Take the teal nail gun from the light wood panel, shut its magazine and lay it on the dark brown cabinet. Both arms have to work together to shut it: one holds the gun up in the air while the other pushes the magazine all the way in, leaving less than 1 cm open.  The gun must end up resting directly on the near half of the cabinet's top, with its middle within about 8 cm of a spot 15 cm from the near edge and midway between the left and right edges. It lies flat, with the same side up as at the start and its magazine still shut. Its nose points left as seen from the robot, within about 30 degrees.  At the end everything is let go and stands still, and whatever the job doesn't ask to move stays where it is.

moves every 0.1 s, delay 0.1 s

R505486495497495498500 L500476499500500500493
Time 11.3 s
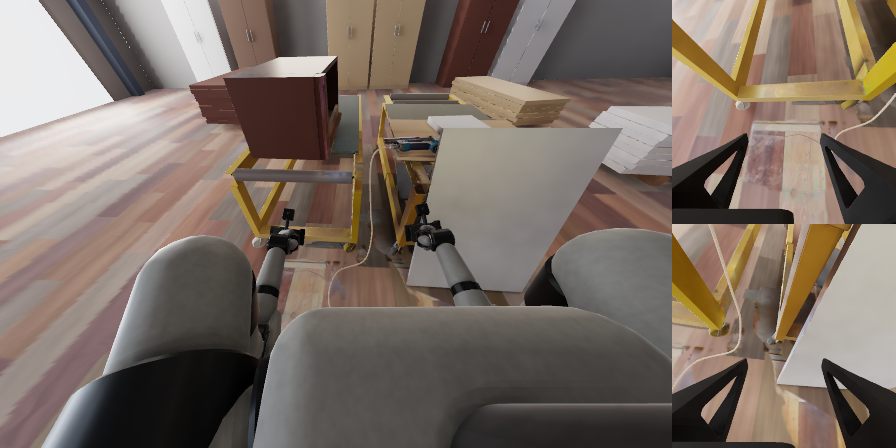C545 R584652390512564576598481501089e574601271 L445654388489566575598517499089e454601270

R506472491495490497500 L500452500500500500493
R510462490494487496500 L500437502501500501487
R509464490493487496500 L497438501501500501492
R510464490493487495500 L497439501501500501487
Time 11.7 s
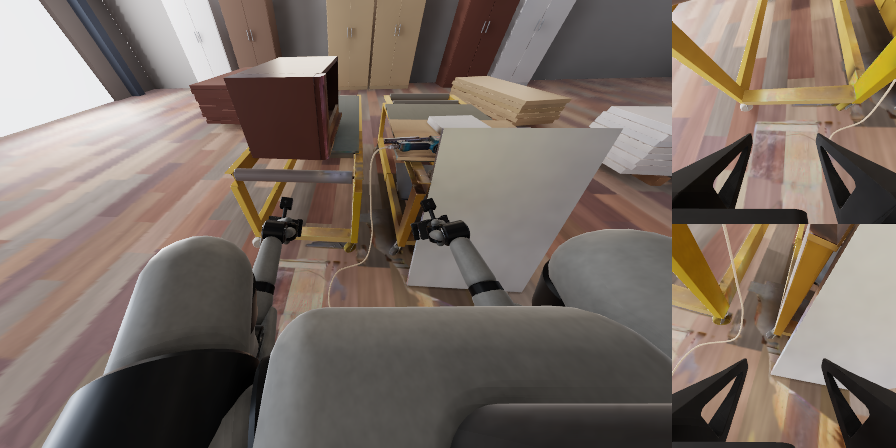C545 R588642384506571570596476516089e585597268 L446634387490567574598517498074e451600270

R509461491494487495500 L497438501501500501492
R509462490494487496495 L499437501501500501488
R509463490494487496495 L499437502501500501493e496489519
R512462489494487495495 L499437502501500501488
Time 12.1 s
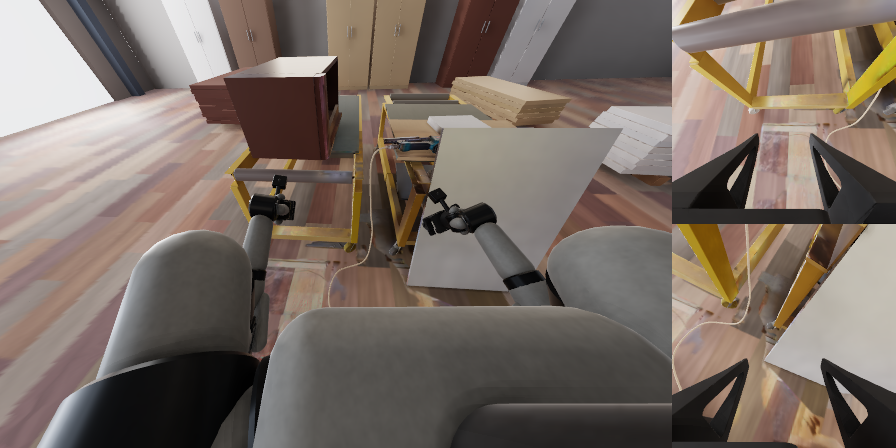C545 R592630381499576565591473533086e597589267 L445614386489568573598518498060e449597274

R510461489494487495500 L500436502502500500492
R510462489493487495500 L501435502502500500487
R510463489493487495500 L502436502501501500492
R511462489493487495500 L503435502501501500488
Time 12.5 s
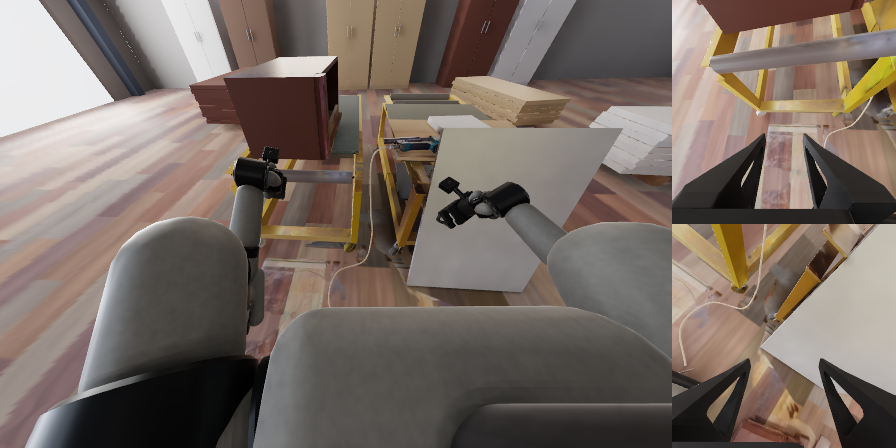C545 R597616376494582556582472550083e610574266 L445591386489568573598519498043e446590282

R510462488493487495500 L493435502503500502493
R503474493496492498500 L494459501500499502500
R503470493496492498500 L496458501502501501492
R500479495497494499500 L501471499499499500492
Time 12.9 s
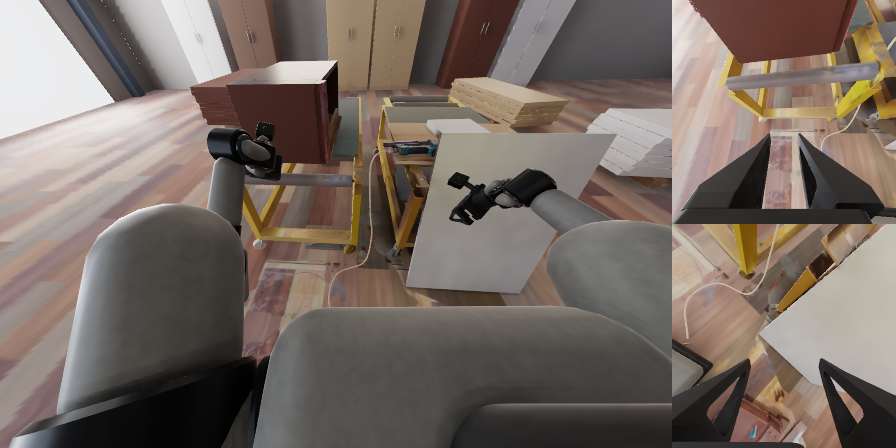C545 R601611372492587549572471563083e616563265 L445577386490566575598519496032e440583288

R507475491495492497500 L498459500501501500495
R502484493496494499500 L499468500500500500500
R502490496498498499500 L498480499498497501500
R504483493496495499494 L498468500501499501492
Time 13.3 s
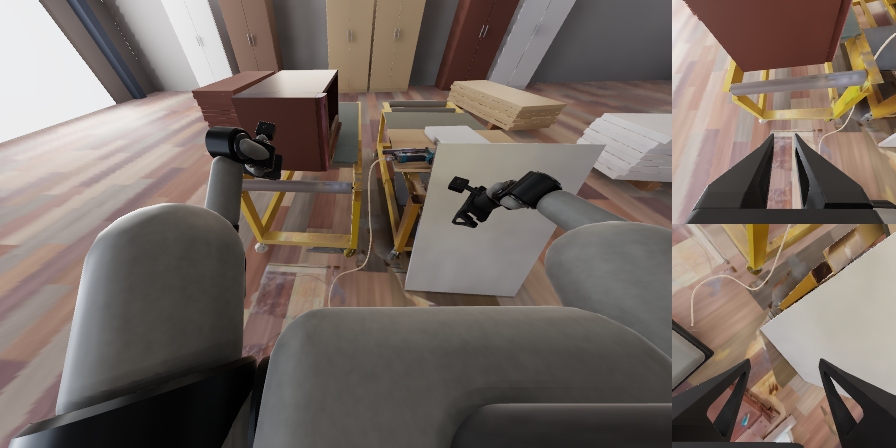C545 R603614371491589545566471569083e618559264 L445577386491566575598519495025e439582287

R500486493496494500494 L501473498498498500492
R508474492495493497500 L499458500502501501500
R505480495497495498500 L500466499499498500500
R505473492495492497500 L498456500502501500493
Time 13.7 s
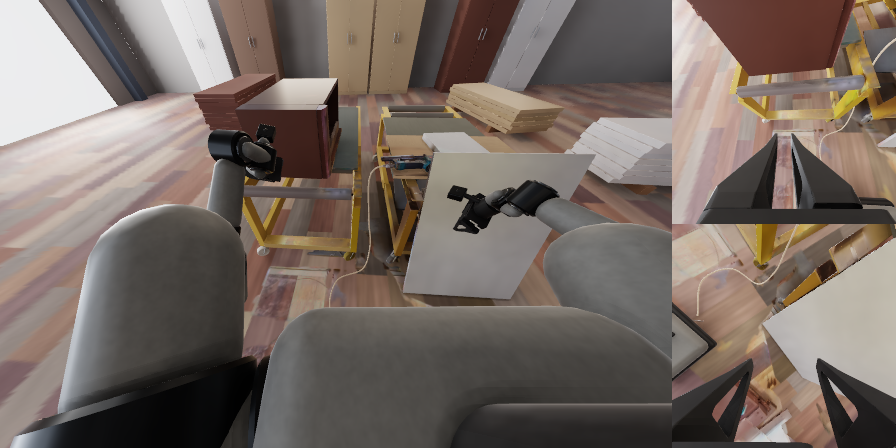C545 R605620368490591539559474576077e618559263 L445578386490566574598520495016e440583287

R503480494496495498500 L499467500500500500493
R501486498498497499500 L498478499498497501500
R504478496497494499500 L498467500500499501500
R500482494497494500500 L501472498498498500500
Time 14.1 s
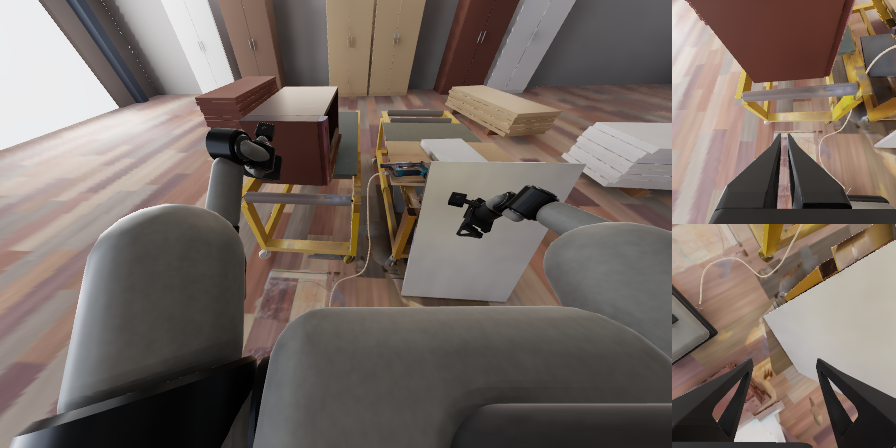C545 R607624366490593535554476580077e619557263 L445578386490566574598520495008e439582287

R508472493496493497500 L498458500502501501492
R506480495497495498500 L499467500500499501492
R500488496498497500500 L498479499498496501500
R503481494496495499500 L499468500500499500500
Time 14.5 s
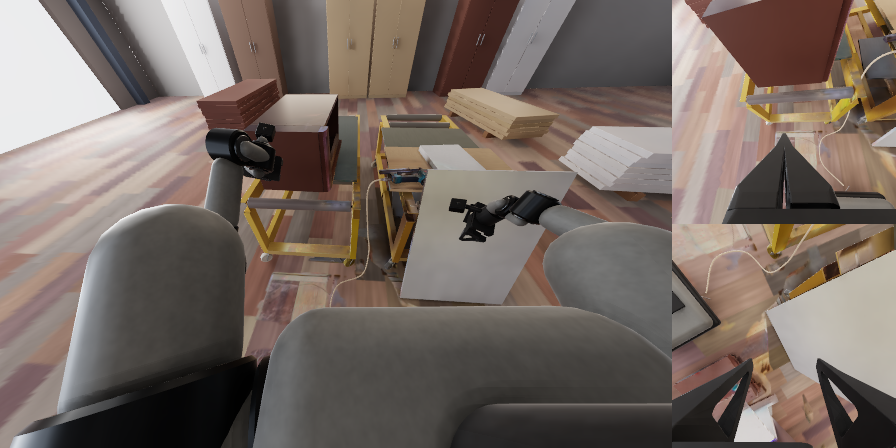C545 R610628364491595531548477585077e619556263 L445577386490566575598520495000e439582287

R499482494496495499500 L501473498498498500500
R506473493496493497500 L502467499503502497500
R509465491494490497500 L504463500509507493500
R510461487492487496494 L507461501513511491500
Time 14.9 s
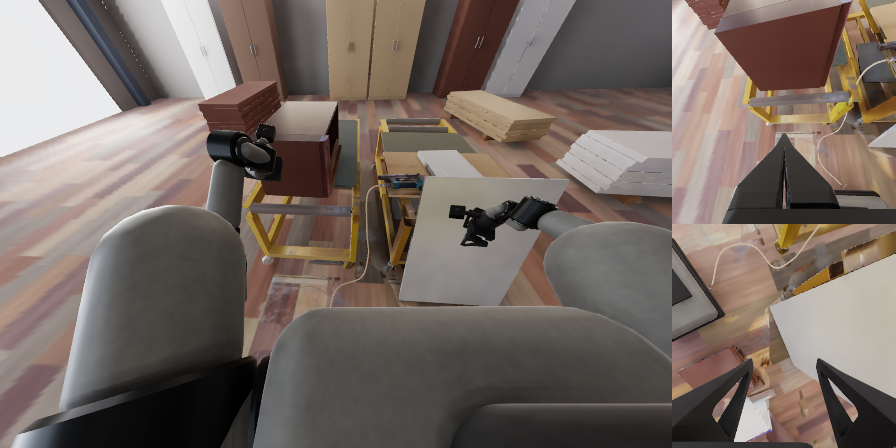C545 R612629359491597522538483591077e620553263 L446574385496563578598516493000e438583285

R511458490494487495494 L507466500513511492500
R510461488493487495495 L507469500513511492500e489499488
R510464486492487495500 L507467500513511492500e489498488
R509463487493487496500 L506468500513511492500
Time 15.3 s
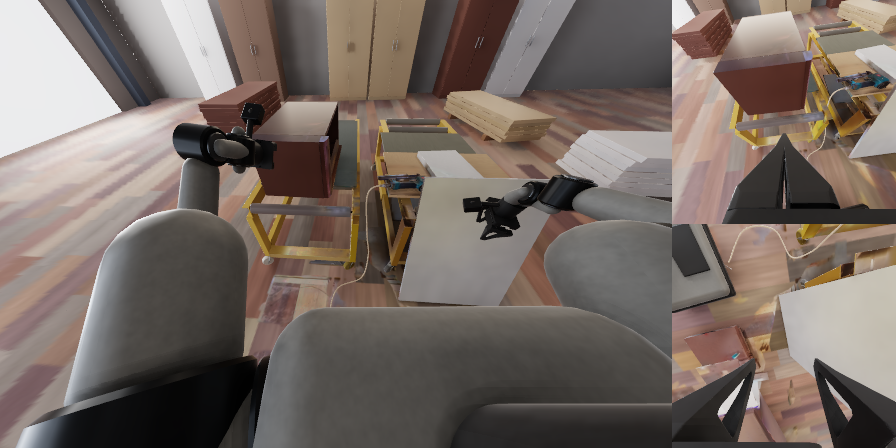C545 R617617356494599513523488597070e622540262 L449562386514549586598507480000e433582282

R509462488493487496500 L507467499513512492500
R511461488493488495500 L508467499513512492500
R511462488493488495500 L508467499513512492500
R508476492495493497500 L504480500507507495500
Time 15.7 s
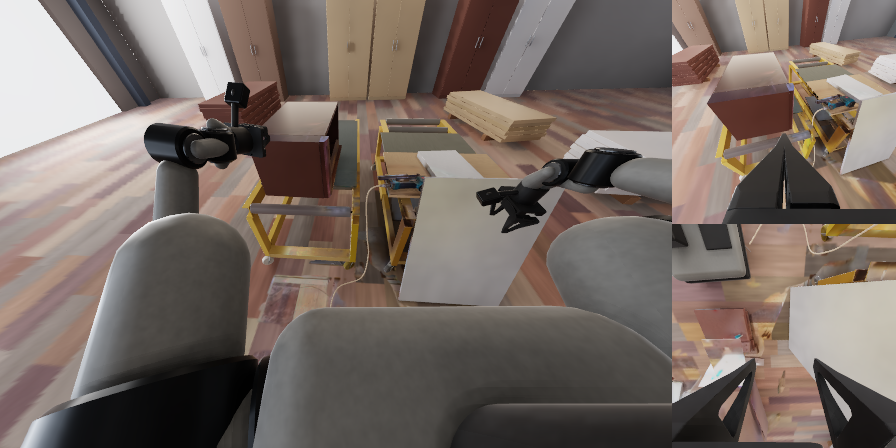C545 R620603351498600503504497600070e622527262 L452548386532529590594502466000e429581278

R503489498 L501495500502502498500
R498499499
R497500498
R498500498
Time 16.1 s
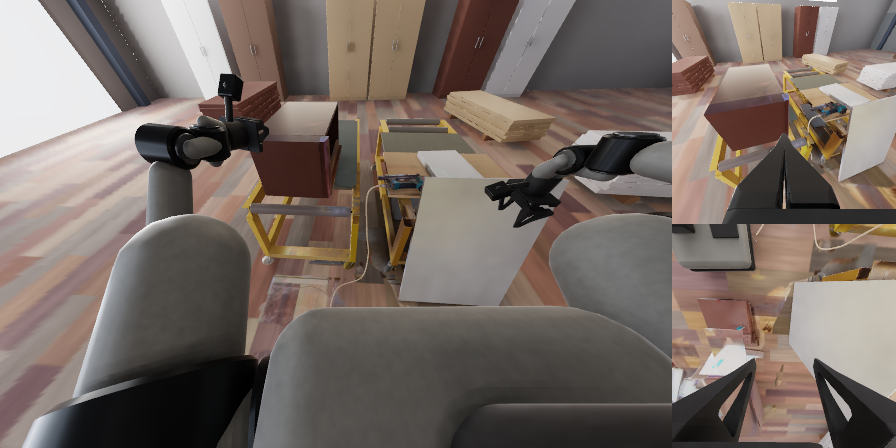C545 R622598350501600501501499600070e621523261 L452545385536524590593501463000e429581277

R498500499
R499500498
hold
hold
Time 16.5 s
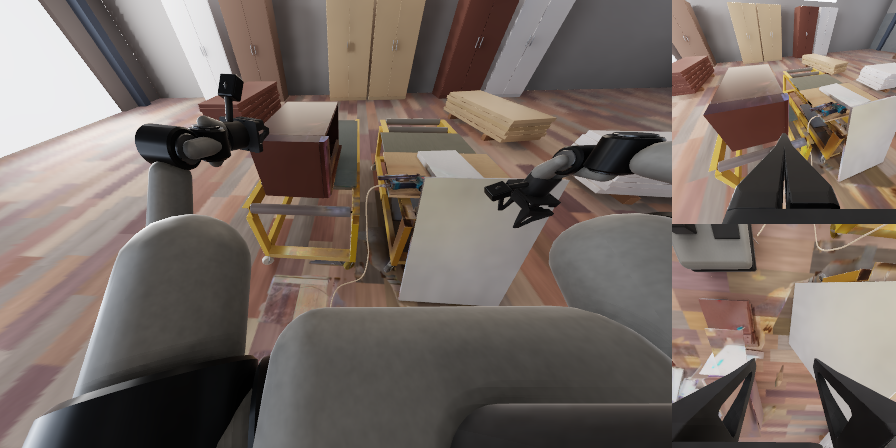C545 R622598350500600500500500600070e621523261 L452545385536524590593501462000e429581277

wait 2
B505501502
B510502503
B514502504
B518503505
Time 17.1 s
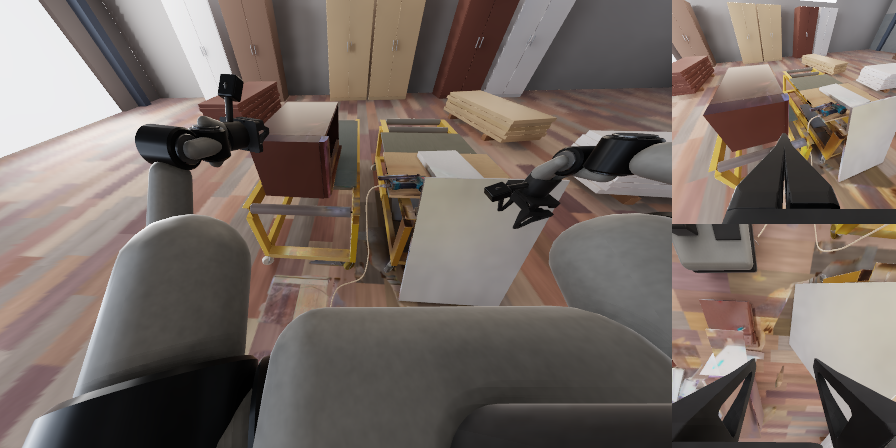C545 R622599350500600500500500600070e621523261 L452545385536524590593501462000e428581277

B519503505
B519504505
B519504506
B519504505
